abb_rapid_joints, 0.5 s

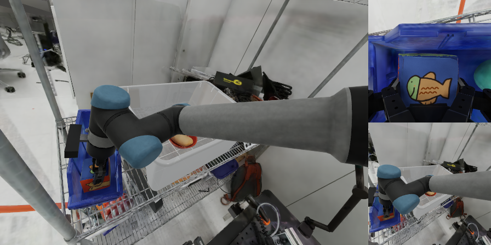R joints -165 -43 79 -131 -80 -63, 680 363 87, 4 19 -98, 98 -20 0, 66. Camera 370 371 571, 55 -56 -62, -53 -81 26
MoveAbsJ [-165.2,-42.8,79.0,-131.2,-80.0,-63.4], vmax, fine, tool0;
g_MoveTo 66.1;

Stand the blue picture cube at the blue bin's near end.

MoveAbsJ [-165.2,-41.8,79.4,-132.4,-80.0,-63.5], vmax, fine, tool0;
g_MoveTo 26.3;
